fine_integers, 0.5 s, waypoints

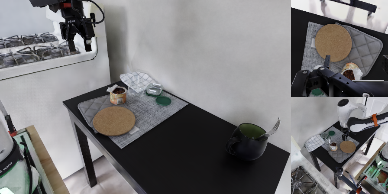R 324 175 308, -5 -22 -97, -27 94 -20, 88. Camera 95 -427 499, 57 62 -53, 75 -66 3
32447,17484,30791,4081,-30175,3219,8760

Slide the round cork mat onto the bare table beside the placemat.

35467,13823,9861,8609,-30348,2775,8760
